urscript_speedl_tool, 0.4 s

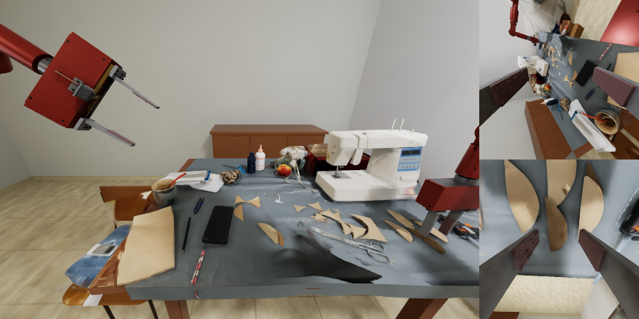R 586 385 370, 1 100 0, 100 -1 7, 57. L -222 66 367, 80 60 5, -55 77 -32, 94. Base. Camera 426, 0 38 92, 100 0 0

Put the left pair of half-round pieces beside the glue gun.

speedl(in_tool([0.134, -0.171, -0.062, -0.10, 0.07, -0.20]), a=5) # right
rq_move(98) # right
speedl(in_tool([0.000, 0.000, 0.000, 0.00, 0.00, 0.00]), a=5) # left
rq_move(0) # left
set_base([0.000, 0.000, 0.000])
